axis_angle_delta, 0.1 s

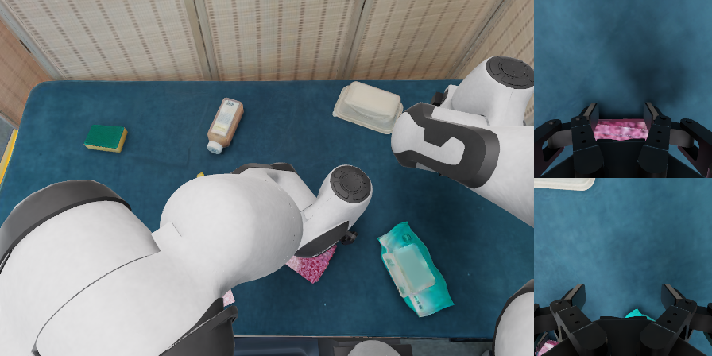R 436 -386 144, 0 0 -100, -37 -93 0, 85. L 323 -171 17, -1 0 -100, -59 -81 0, 51. Camera 126 -38 882, 37 0 -93, -4 -100 -2

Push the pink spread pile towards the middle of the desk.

right position: 0.0 0.0 0.0; gripper: 8.5
left position: -1.1 0.6 0.0; rotation: -0.03 0.00 -1.00 3.4
